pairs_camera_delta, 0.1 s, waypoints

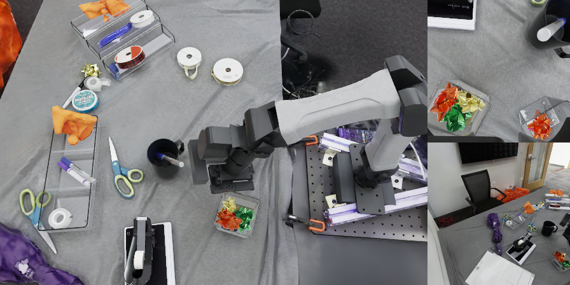R 56 85 802, -29 45 84, -18 -89 41, 61. Camera 886, 1 -45 -89

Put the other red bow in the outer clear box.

position x=-10 y=+21 z=-26 rotation rx=+1.0 ry=-12.3 rz=-14.9 grip=-1
